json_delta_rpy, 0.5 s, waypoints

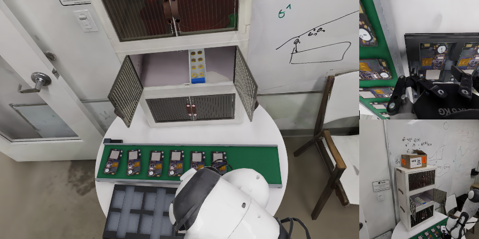R 433 -33 40, -1 26 -97, -100 -5 0, 84. Camera 166 -185 1166, 50 20 -84, 14 -98 -15

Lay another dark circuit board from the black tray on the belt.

{"arm": {"position": {"x": -1.0, "y": -0.6, "z": -13.8}, "rotation": {"roll": -0.1, "pitch": 0.1, "yaw": -0.1}}}
